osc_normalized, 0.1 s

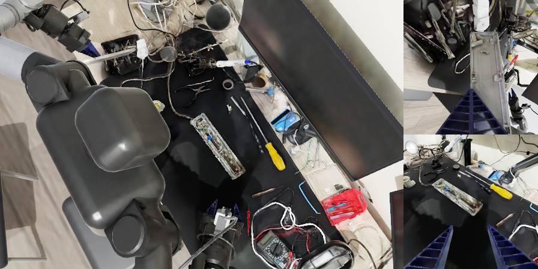R 215 -232 157, 61 61 -50, 71 -71 0, 58. L 112 429 123, 43 -64 -64, 57 -36 74, 2. Camera 92 -287 1471, 13 21 -97, 85 -52 0

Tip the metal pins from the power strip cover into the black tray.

[0.000, 0.000, 0.000, 0.000, 0.000, 0.000, -0.14, 0.012, -0.006, 0.005, -0.077, 0.003, 0.080, 1.00]
